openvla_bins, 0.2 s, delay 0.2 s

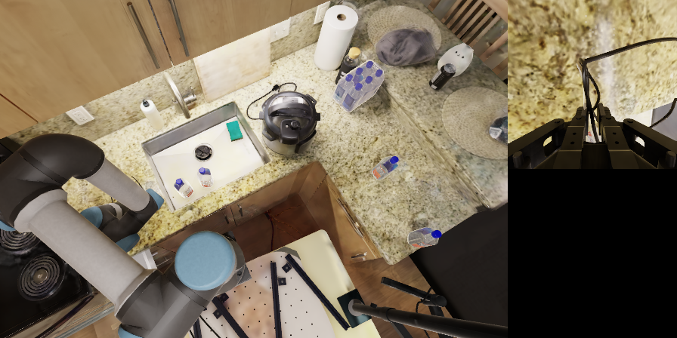R -508 163 1242, 9 0 100, -33 -94 3, 10. Camera 1458, 0 -36 -93

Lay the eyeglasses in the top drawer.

123 142 124 126 128 129 0
